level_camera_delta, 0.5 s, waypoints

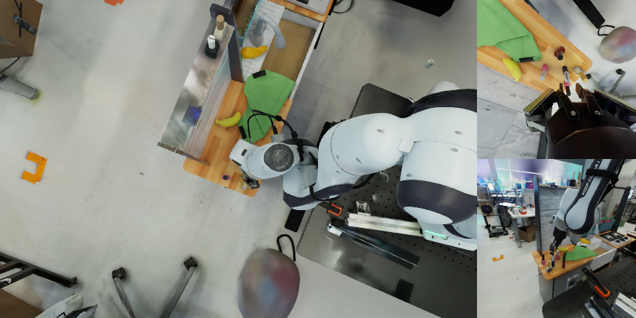R 18 1140 24, -24 97 -6, 24 0 -97, 34. Camera 1259, 0 100 5, 100 0 0

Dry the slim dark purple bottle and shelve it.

R501548500500500500505
